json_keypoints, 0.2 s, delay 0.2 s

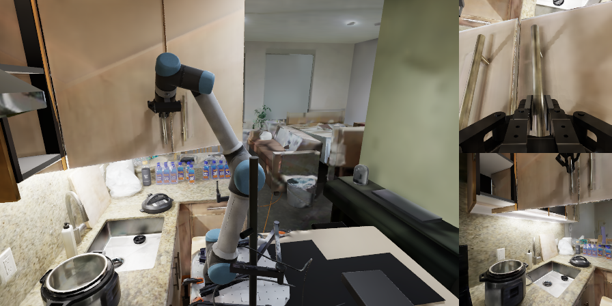R 213 -50 919, 17 -75 -64, 98 22 1, 12. Camera 91 998 1042, -14 -95 -28, -99 15 0
{"arm": {"points": [192.6, 40.1, 995.7, 197.6, -53.1, 918.6, 229.2, -46.0, 918.9]}}

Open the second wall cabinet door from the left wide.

{"arm": {"points": [170.1, 71.0, 995.1, 187.9, -19.6, 917.8, 207.3, -13.6, 917.8]}}
